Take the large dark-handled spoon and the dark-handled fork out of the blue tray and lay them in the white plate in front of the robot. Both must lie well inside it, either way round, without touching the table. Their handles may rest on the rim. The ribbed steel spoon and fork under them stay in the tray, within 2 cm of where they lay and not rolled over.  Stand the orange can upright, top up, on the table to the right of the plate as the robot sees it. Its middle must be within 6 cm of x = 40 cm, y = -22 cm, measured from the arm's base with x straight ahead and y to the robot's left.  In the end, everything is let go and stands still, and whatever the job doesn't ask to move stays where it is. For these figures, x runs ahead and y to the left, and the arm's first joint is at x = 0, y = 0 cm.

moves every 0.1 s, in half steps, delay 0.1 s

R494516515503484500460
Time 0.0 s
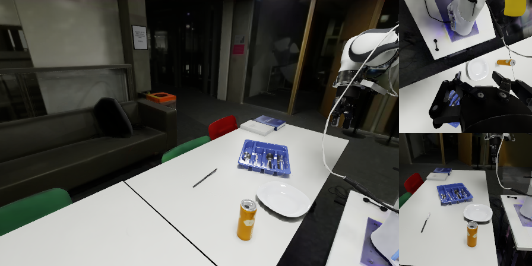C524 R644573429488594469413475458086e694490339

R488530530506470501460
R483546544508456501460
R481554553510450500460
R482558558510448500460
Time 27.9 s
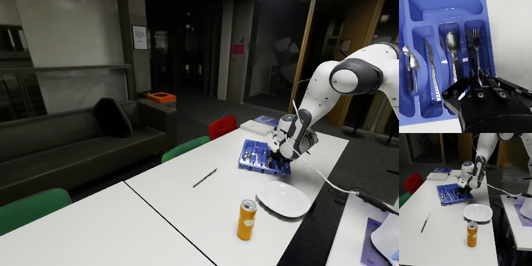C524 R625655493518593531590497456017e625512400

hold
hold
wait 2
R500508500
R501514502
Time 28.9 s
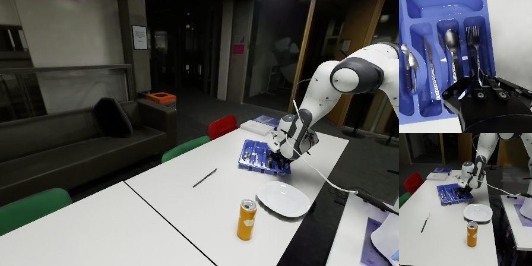C524 R625656492517594530590498456017e625512401

R502522509
R500520510
R499518511
R499516511
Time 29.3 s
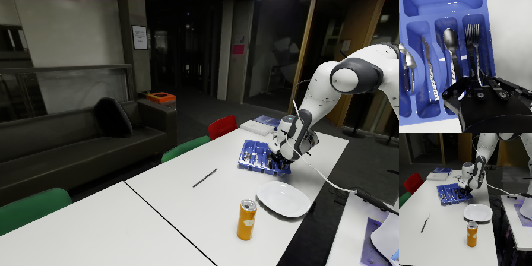C524 R626657492517594529590497455017e625512402

R499516511
R497514510
R499514508
R499514506
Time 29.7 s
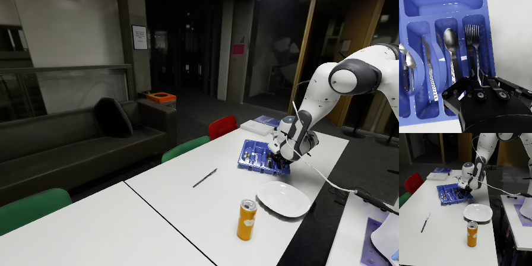C524 R625658492517594531590498456017e625513402

R501512504
R501512502
R503512500
R503512500
R503512500
R503512500
R503512500
R503512500
R503512500
R503512500500500497483
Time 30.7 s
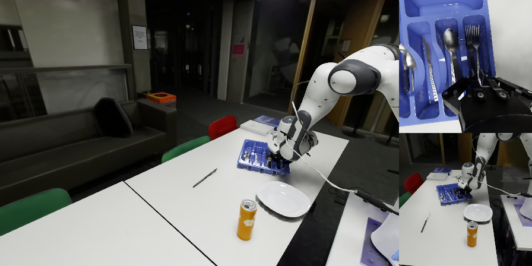C524 R625658493517594531590498456017e625513402

R503512500500500497483
R504514499500502497487
R509512495
R509512493
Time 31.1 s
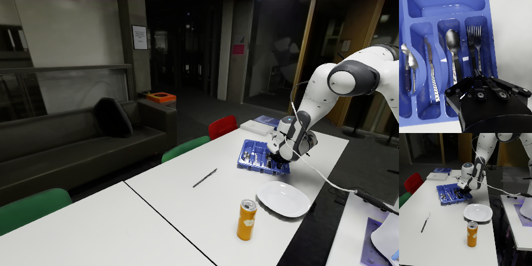C524 R624658494517593532590499457000e624514402

R509512493
R509512493
R509512493
R509512493
R509512493
R509512493
R509512493
R509512493
R509512493
R509512493
R509512493
R509512493
R509512493
R509512493
R509512493
R509512493
R509512493
R509512493
R509512493
R508502497
R504492499
R506486501
R506482501
R506482501
R506482501
R506482501
R506482501
R503482500
R499484498
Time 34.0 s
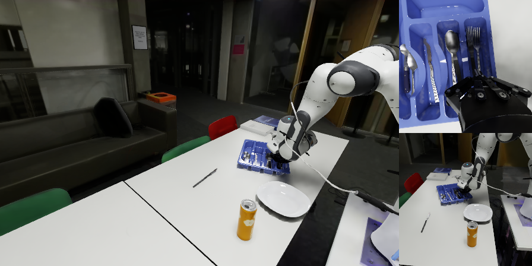C524 R625657494518593532590497457000e624514402

R498488497
R498492494
R499492496
R499494496
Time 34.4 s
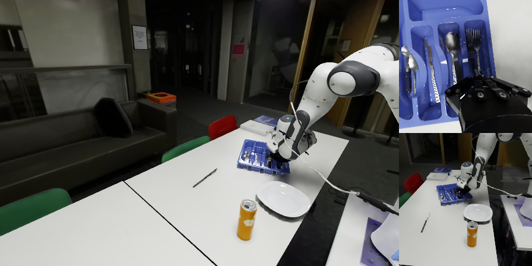C524 R625656495519593532590497456000e623513401

R501494494
R501498494
R503500495
R503502495
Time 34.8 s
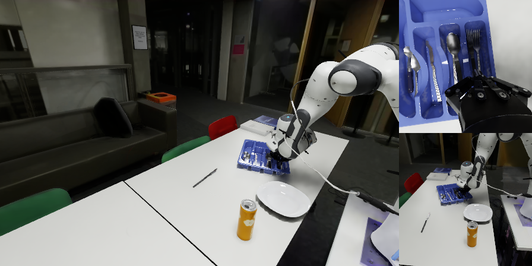C524 R624655495518593531589497455000e624513400

R503502495
hold
hold
hold
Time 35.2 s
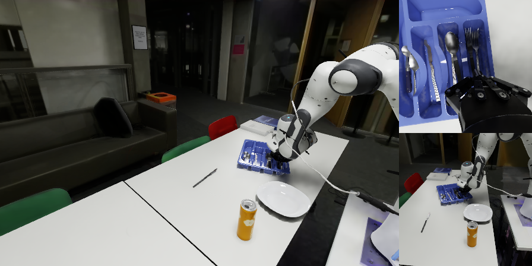C524 R625656494519593531589497455000e624512400

hold
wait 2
R498506504500498500516
R497510505500498500516
R495510507500498500512
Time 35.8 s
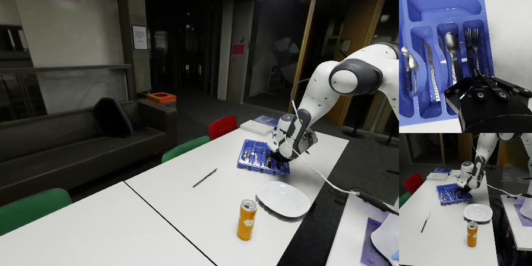C524 R625655494519593531589497455004e624512400

R495510507
R495508507
R496508508
R496508508
R496508508
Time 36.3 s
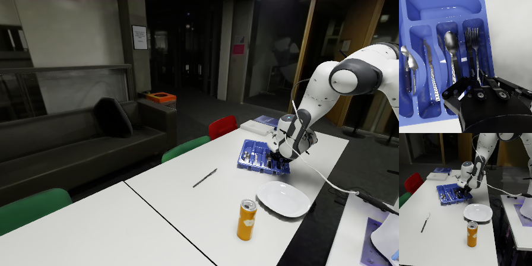C524 R625656493518593530589497455017e624512401

R497506510
R497506510
R499506508
R499506506
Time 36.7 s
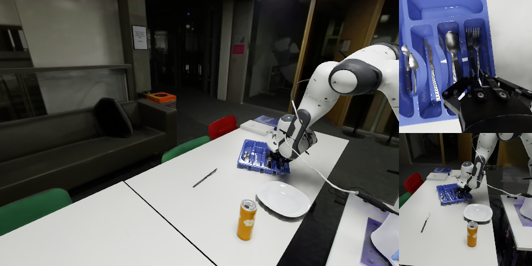C524 R625656494518593531590497456017e624513401

R500504503
hold
hold
hold
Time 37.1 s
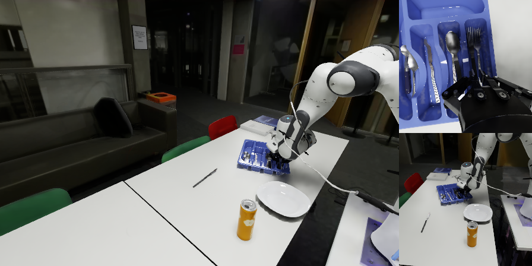C524 R625657495518593531590497456017e624514402

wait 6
R500502497
R502506496
R501510494
R501516494
R501516494
R501514494
R501514494
R501512494
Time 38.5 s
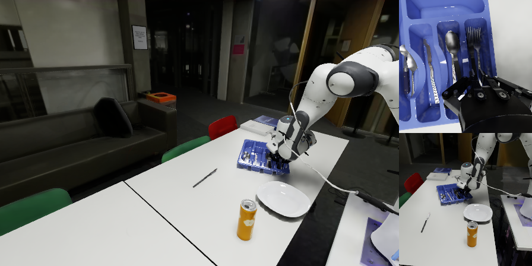C524 R625658495518593531590497456017e624514402

R501510494
R499510496
R499510496
R499510496
R499508496
R501508494
R501508494
R501508494
R501508494
R501508494
R502508493498500497500
R507508492495500494500
R511508491495500494500
R516508488495500494500
R516508488495500494500
R516508488495500494500
R516508488495500494500
R516508488495500494500
R516508488495500494500
R516508488495500494500
R516508488495500494500
R516508488495500494500
R516508488495500494500
R516508488495500494500
R516508488495500494500
R516508488495500494500
R516508488495500494500
R522508485494500489500
R528506483492500486500
R530506484490500485500
R529506485490500485500
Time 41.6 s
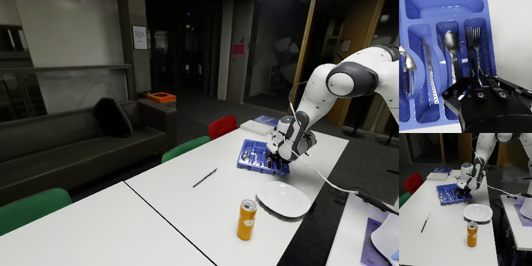C524 R625658495519593531590497456016e623514402

R527506486492500486500
R527506489493500488500
R527506489494500489500
R527506489494500489500
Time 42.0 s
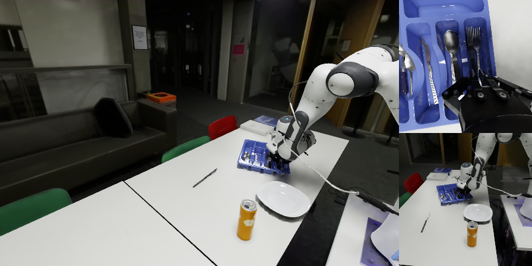C524 R625658494520593530590495456017e623514401

R524506491495500491500
R522506493495500491500
R519506492497500492500
R515506496
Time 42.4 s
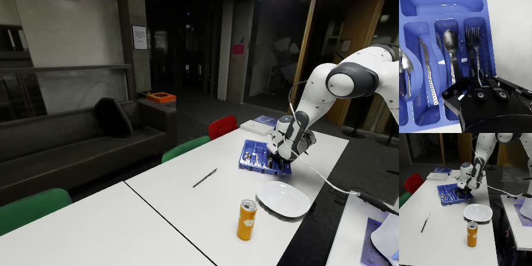C524 R627658493523593528589492456017e622514401

R510508497
R510508497
R510508497
R510508497
R510508497
R510508497
R510508497
R510506497
R510508497
R510508497
R508500497
R508494497
R505488496501500502500
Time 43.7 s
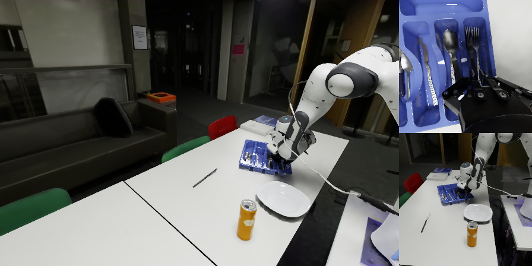C524 R628658493523593528589491456017e622514401

R500484497503500508500
R495488497506500511500
R490490497508500514500
R490490497506500513500
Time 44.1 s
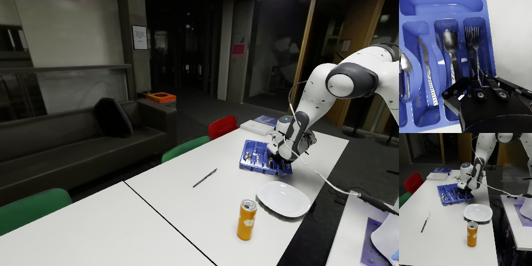C524 R628658493523593529590491456017e622514400

R492490496504502512500
R492490496503502510500
R492490496503502510500
R492490496503502510500
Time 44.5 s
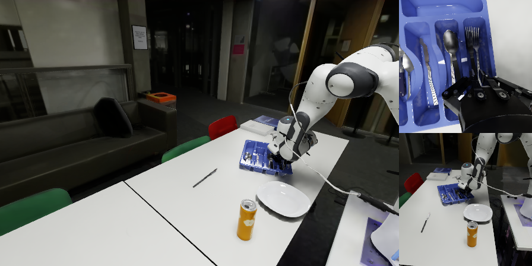C524 R628658493522593530590493457017e622514401

R492490496503502510500
R492490496502502509500
R492490496501502507500
R490490497
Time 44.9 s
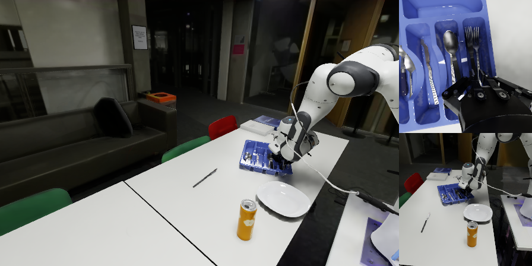C524 R628658493520593531590496456017e624513401

R492490499
R491490502
R494492505
R497494505
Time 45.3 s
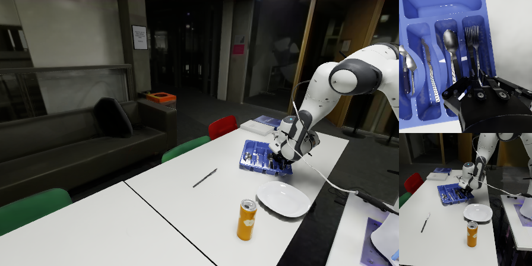C524 R627657492518594530589497455017e625512401

R498496504
hold
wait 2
R502506503
R502510503
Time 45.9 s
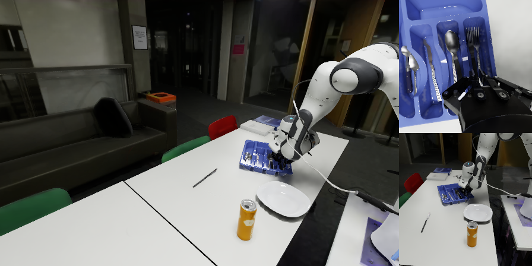C524 R627657492518594531589498455017e625512401

R504516502
R504522502
R504522502
R504520502
R502518503
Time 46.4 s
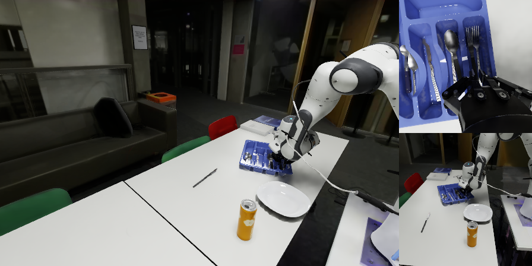C524 R627657492518594530589497455017e625512401

R501516504
R501516504
R501516504
R501514504
R499512506
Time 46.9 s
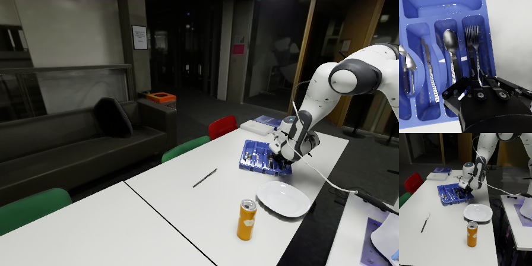C524 R627658492518594531589498455016e625513402

R500510503
R498510501
R498510501
R498510501
R498510501
R498510501
R498510501
R498510501
R498510501
R498510501
R500484500
R500460500
R496440488496496501500
R493418475492494503500
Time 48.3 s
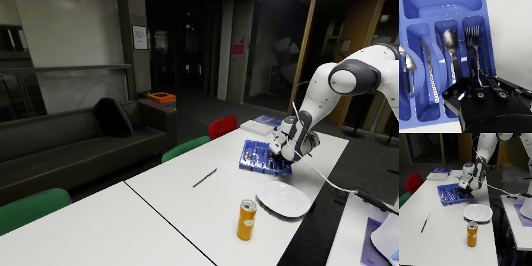C524 R627657492517593531590498456016e625512401

R488416456485492507500
R489422440481490508500
R491436433479490509500
R494452444483492508500
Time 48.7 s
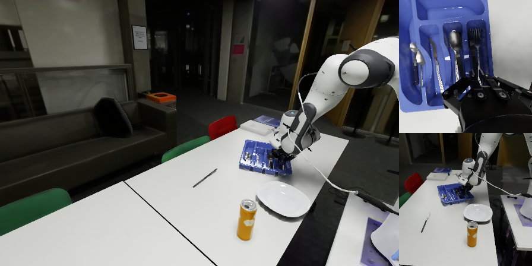C524 R624650490514595528592498460016e630507398

R498460448486492508500
R500466454488494507500
R499470457487494506500
R499470460487496506500
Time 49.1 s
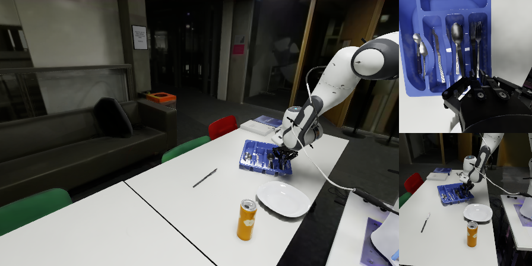C524 R623647485510597523593499464016e635502396

R499470463489496506500
R499470463489496506500
R500470462489496506500
R501472466491498505500
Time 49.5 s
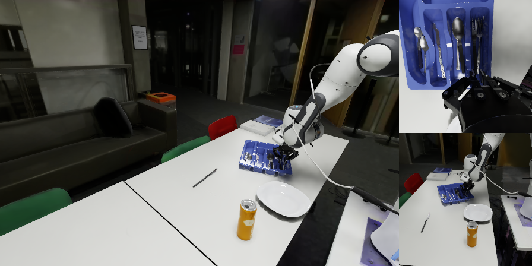C524 R621646482508598520594499466016e638500395

R503474472492500503500
R507476477492500503500
R507480479494500502500
R508480481494500502500
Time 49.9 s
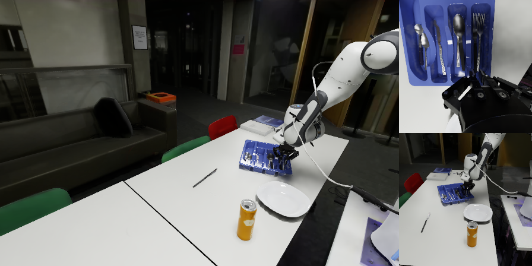C524 R621645481506598519595500467016e640499395

R508480481
R505482483
R504484489
R502492493
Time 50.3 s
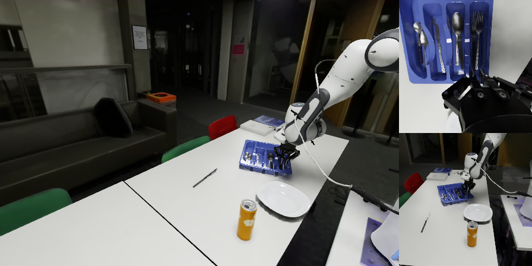C524 R621643479506598517595500467016e642497394

hold
hold
R501506502
R501506504
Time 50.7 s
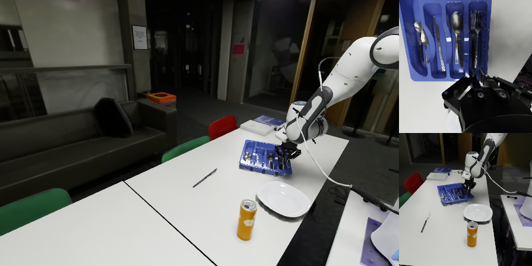C524 R622642478505599516594501467016e643496392

R499504506
R499504506
R499504506
R499504506
R499504506
R499504506
R499504506
R498502507
R498500507
